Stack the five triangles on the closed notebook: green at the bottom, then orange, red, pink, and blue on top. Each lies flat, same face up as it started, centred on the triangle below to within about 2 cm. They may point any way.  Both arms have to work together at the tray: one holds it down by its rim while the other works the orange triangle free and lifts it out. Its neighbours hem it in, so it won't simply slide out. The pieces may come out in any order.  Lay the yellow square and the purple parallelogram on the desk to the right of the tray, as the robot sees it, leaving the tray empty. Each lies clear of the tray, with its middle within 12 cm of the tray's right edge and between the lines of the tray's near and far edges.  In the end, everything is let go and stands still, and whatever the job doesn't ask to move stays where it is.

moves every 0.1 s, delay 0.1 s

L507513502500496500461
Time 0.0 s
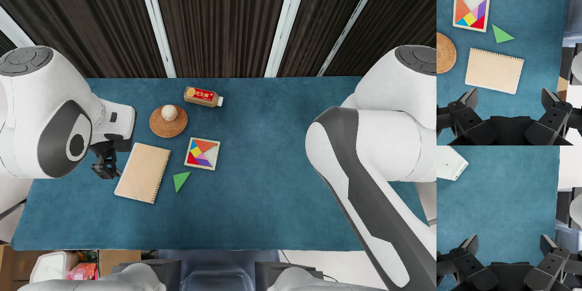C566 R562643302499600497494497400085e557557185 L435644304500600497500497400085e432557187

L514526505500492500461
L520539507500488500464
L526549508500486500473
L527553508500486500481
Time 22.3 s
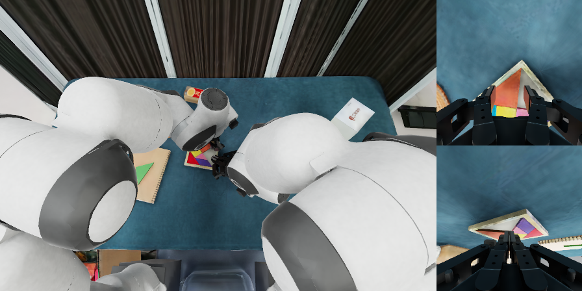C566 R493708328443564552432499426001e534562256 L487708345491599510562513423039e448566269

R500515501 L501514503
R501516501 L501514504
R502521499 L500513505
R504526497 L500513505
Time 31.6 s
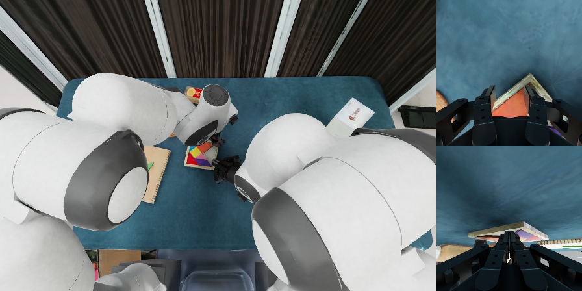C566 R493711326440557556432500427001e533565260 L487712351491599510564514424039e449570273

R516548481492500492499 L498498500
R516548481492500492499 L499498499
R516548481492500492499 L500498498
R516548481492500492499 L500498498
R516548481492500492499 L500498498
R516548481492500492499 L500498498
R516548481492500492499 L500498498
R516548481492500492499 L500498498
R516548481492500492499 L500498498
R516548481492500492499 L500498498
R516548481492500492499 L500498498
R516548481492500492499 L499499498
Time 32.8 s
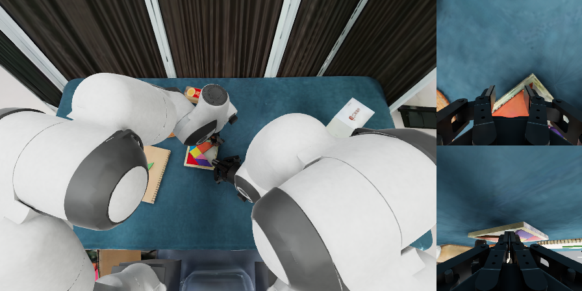C566 R493711326440557556432500427001e533565260 L487711351491599511564514424039e449570273

R516548481492500492499 L499499498
R516548481492500492499 L498500498
R516548481492500492499 L498500498
R516548481492500492499 L498500498
R516548481492500492499
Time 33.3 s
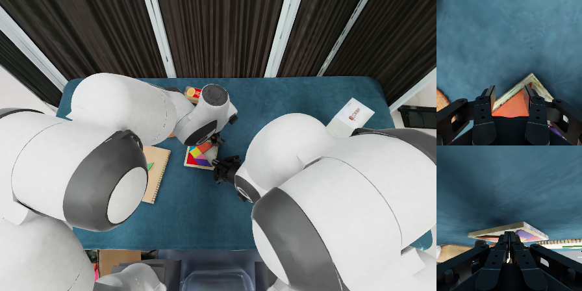C566 R493711326440557556432500427001e533565260 L487711351491599510564514424039e449569273

R516548481492500492499
R516548481492500492499
R516548481492500492499
R516548481492500492499
R516548481492500492499
R516548481492500492499 L500499496
R516548481492500492499 L500498493
R516548481492500492499 L500497491500499500500
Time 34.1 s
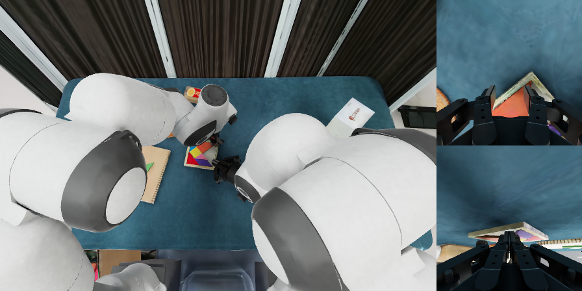C566 R493711326440557556432500427001e533565260 L487711350491599510564514424039e449569273

R516548481492500492499 L500496490
R516548481492500492499 L500496490
R516548481492500492499 L500496489
R516548481492500492499 L500496490
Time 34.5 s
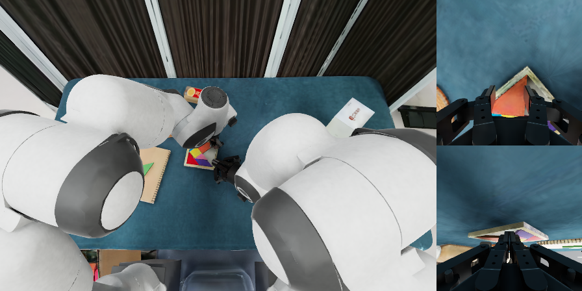C566 R493711326440557556432500427001e533565260 L486710347491599510563513424039e448568271

R516548481492500492499 L501497493
R516548481492500492499 L502498496
R516548481492500492499 L502499499
R516548481492500492499 L503500500
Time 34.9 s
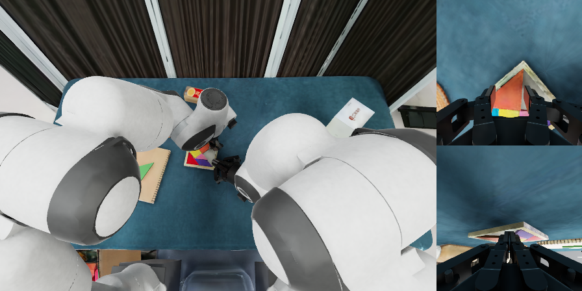C566 R493711326440557556432500427001e533565260 L486709345491599510564514424039e448566270

R516548481492500492499 L503501500
R516548481492500492499 L502501500
R516548481492500492499
R516548481492500492499
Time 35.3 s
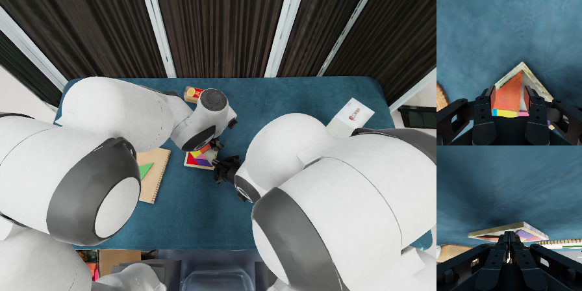C566 R493711326440557556432500427001e533565260 L486709345491599510565513425039e448566270

R516548481492500492499
R516548481492500492499
R516548481492500492499
R516548481492500492499
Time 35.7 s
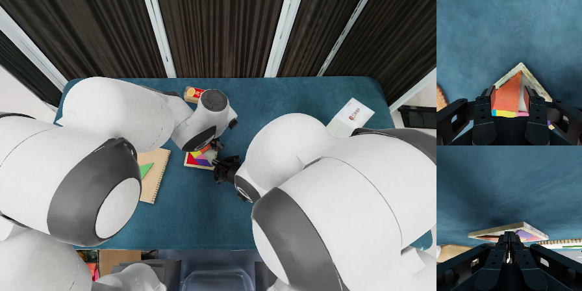C566 R493711326440557556432500427001e533565260 L487709345491599510565514425039e448566270

R516548481492500492499
R516548481492500492499
R516548481492500492499
R516548481492500492499
R516548481492500492499 L501502500500499500500
R516548481492500492499 L501505500
R516548481492500492499 L501507500
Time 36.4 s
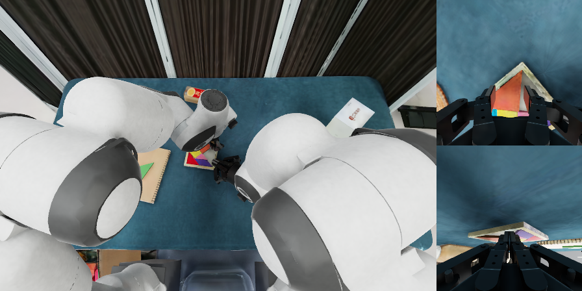C566 R493711326440557556432500427001e533565260 L486709345491599510565514425039e449566270

R515548481492500492499 L501509500
R516548481492500492499 L500511500
R516548481492500492499 L500512500
R516548481492500492499 L500511500
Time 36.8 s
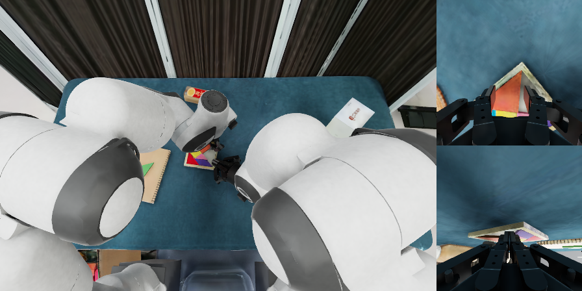C566 R493711326440557556432500427001e533565260 L486711345491599510565514426039e449567270

R515548481492500492499 L500511501
R516548481492500492499 L501510501
R516548481492500492499 L501510501
R516548481492500492499 L501508502
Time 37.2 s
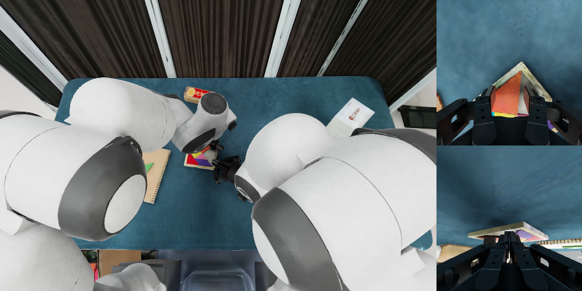C566 R493711326440557556432500427001e533565260 L486713345491599510565514426039e449568271

R516548481492500492499 L501507502
R516548481492500492499 L501505503
R516548481492500492499 L501504503
R516548481492500492499 L501504503
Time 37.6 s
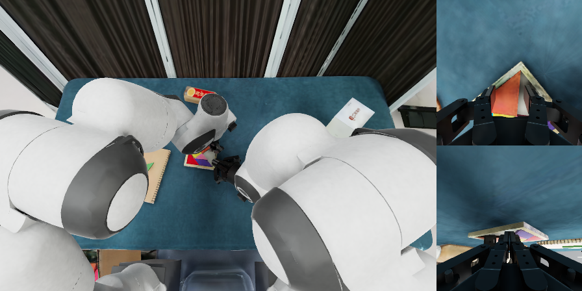C566 R493711326440557556432500427001e533565260 L486713345491599510565514426039e450568271

R516548481492500492499 L501504503
R516548481492500492499 L501504503
R516548481492500492499 L501503503
R515548481492500492499 L501503503
R516548481492500492499 L501503503
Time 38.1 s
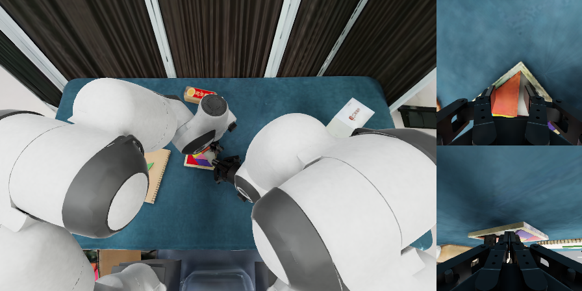C566 R493711326440557556432500427001e533565260 L486713344491599510565514426039e450568272

R516548481492500492499 L500501506500499500500
R516548481492500492499 L499500508
R516548481492500492499 L499500509
R515548481492500492499 L498500509
R516548481492500492499 L496500508
R516548481492500492499 L496500506
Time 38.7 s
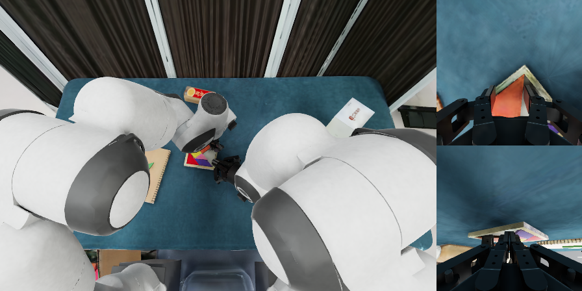C566 R493711326440557556432500427001e533565260 L486713347491599511566514426039e450569272

R516548481492500492499 L497500504
R515548481492500492499 L497500503
R516548481492500492499 L497500503
R516548481492500492499 L497500503
R516548481492500492499 L497500503
R516548481492500492499 L497500503
R515548481492500492499 L497500503
R515548481492500492499 L495499502
R516548481492500492499 L492498501
R516548481492500492499 L492496501
R515548481492500492499 L492494501
R515548481492500492499 L492492501
R515548481492500492499 L492490501
R516548481492500492499 L492489502
R516548481492500492499 L492487502
R515548481492500492499 L492486502
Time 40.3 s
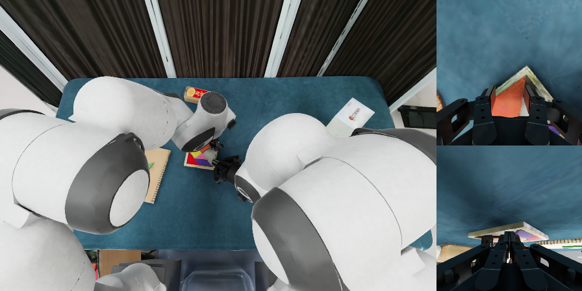C566 R493711326440557556432500427001e533565260 L486713347491599511566514426039e450569272

R516548481492500492499 L492485502
R515548481492500492499 L492485502
R516548481492500492499 L492485502
R516548481492500492499 L492485502
R516548481492500492499 L492485502
R516548481492500492499 L492485502
R516548481492500492499 L492485502
R516548481492500492499 L492485502
R515548481492500492499 L492485502
R516548481492500492499 L491483502
R516548481492500492499 L490481503
R515548481492500492499 L490481503
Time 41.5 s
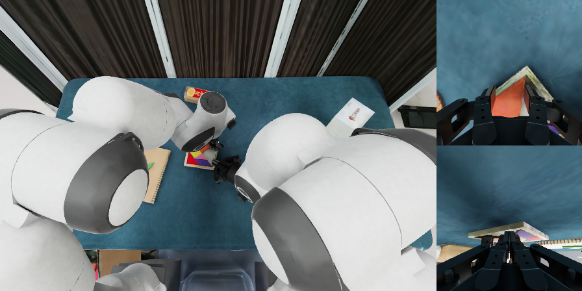C566 R493711326440557556432500427001e533565260 L486713347491599511566514426039e449569272

R516548481492500492499 L490481503
R516548481492500492499 L490482503
R516548481492500492499 L490482503
R516548481492500492499 L490483503
R516548481492500492499 L490483503
R516548481492500492499 L490483503
R516548481492500492499 L490483503
R516548481492500492499 L490481503
R516548481492500492499 L490479503
R516548481492500492499 L490479503
R516548481492500492499 L491479503
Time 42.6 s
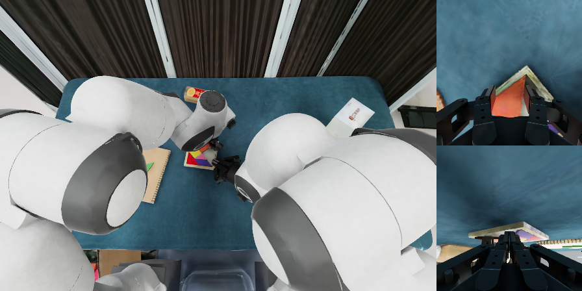C566 R493711326440556556432500427001e533565260 L486713347491599510566514426039e449569272

R516548481492500492499 L491480503
R516548481492500492499 L491481503
R516548481492500492499 L491482503
R516548481492500492499 L491482503
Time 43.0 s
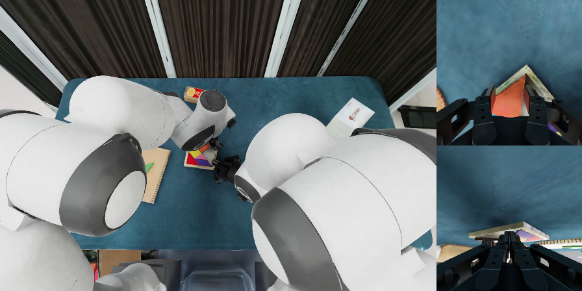C566 R493711326440556556432500427001e533565260 L486712347491599510566514426039e449568272

R516548481492500492499 L491482503
R516548481492500492499 L491482503
R516548481492500492499 L491480502
R516548481492500492499 L491478502
R516548481492500492499 L491479502
R516548481492500492499 L491480503
R516548481492500492499 L491482501
R516548481492500492499 L491486498
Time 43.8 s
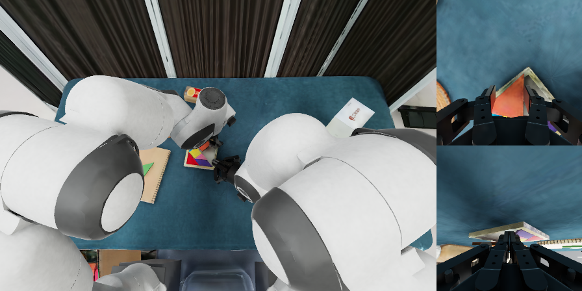C566 R493711326440556556432500427001e533565260 L486709349491599512566515427039e448567271

R516548481492500492499 L490490496
R516548481492500492499 L491492494
R516548481492500492499 L491495493
R516548481492500492499 L493498493
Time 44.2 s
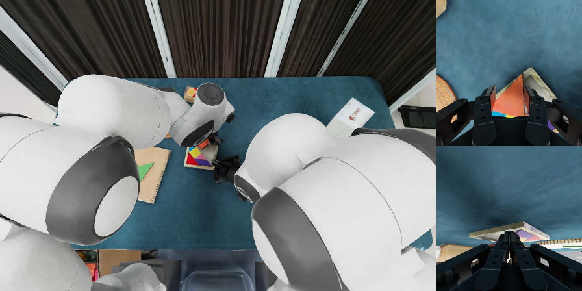C566 R493711326440556556432500427001e533565260 L485706349492599511566514426039e448566269

R516548481492500492499 L493501493
R516548481492500492499 L494502493
R516548481492500492499 L494503493
R516548481492500492499 L494503493
R516548481492500492499 L497503498
R516548481492500492499 L498503503
R516548481492500492499 L499503504
R516548481492500492499 L499507504
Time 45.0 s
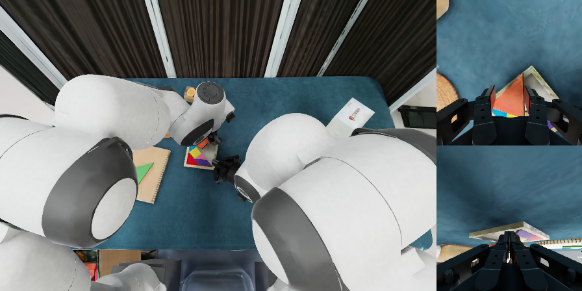C566 R493711326440556556432500427001e533565260 L485706350491599511566514426039e447566269

R516548481492500492499 L500511504
R516548481492500492499 L500513503
R516548481492500492499 L500516502
R516548481492500492499 L500518502
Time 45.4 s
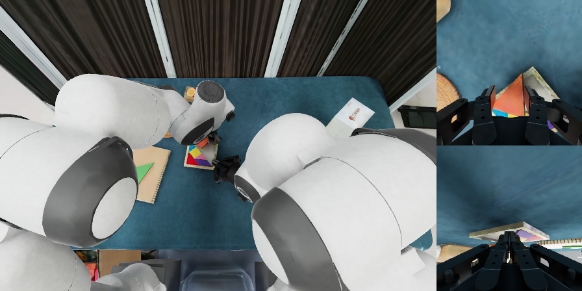C566 R493711326440556556432500427001e533565260 L485706350491599511566514426039e447566269

R516548481492500492499 L500520502
R516548481492500492499 L499519502
R516548481492500492499 L499517503
R516548481492500492499 L499514504
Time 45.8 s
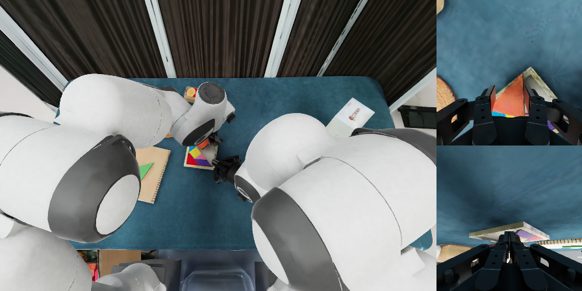C566 R493711326440556556432500427001e533565260 L485708349491599510566513426039e448567270

R516548481492500492499 L499512505
R516548481492500492499 L499511506
R516548481492500492499 L499510506
R516548481492500492499 L499510506
R516548481492500492499 L499510506
R516548481492500492499 L499510506
R516548481492500492499 L499507505501499500500
R516548481492500492499 L499503505
R516548481492500492499 L500504505
R516548481492500492499 L500506506
R516548481492500492499 L501508506
R516548481492500492499 L501510505
R516548481492500492499 L501510505
R516548481492500492499 L501510505
R516548481492500492499 L501510506
R516548481492500492499 L501510506
R516548481492500492499 L501510506
R516548481492500492499 L501510506
R516548481492500492499 L501510506
R516548481492500492499 L501510506
R516548481492500492499 L500510503
R516548481492500492499 L500510501
R516548481492500492499 L501511502500500497507
R516548481492500492499 L503511502500503494507
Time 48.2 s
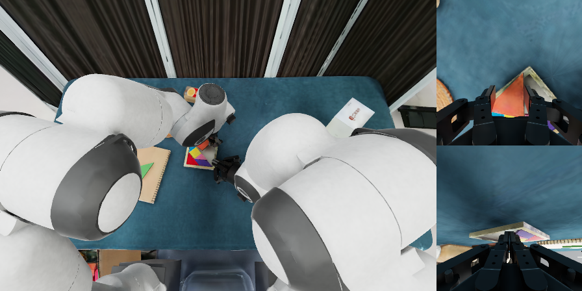C566 R493711326440556556432500427001e533565260 L485709349491599509566513426042e447567271

R516548481492500492499 L505511501500505491500
R516548481492500492499 L511510499500507489500
R516548481492500492499 L515510497501507488500
R516548481492500492499 L516510496501507488500
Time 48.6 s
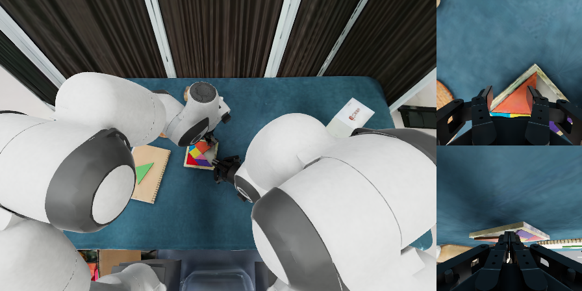C566 R493711326440556556432500427001e533565260 L483710350497600508563508422046e445568272

R516548481492500492499 L516509496501505491500
R516548481492500492499 L515509496501503493500
R516548481492500492499 L515508496502501495500
R516548481492500492499 L515507496502501496500
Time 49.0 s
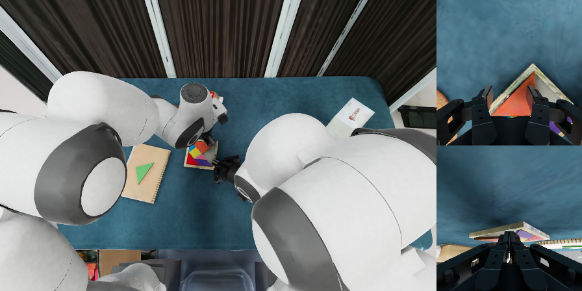C566 R493711326440556556432500427001e533565260 L483711350502600508560505420046e442568273

R516548481492500492499 L515507496502501496500
R516548481492500492499 L514506497501501497500
R516548481492500492499 L514506497501501497500
R516548481492500492499 L514506497501500497500
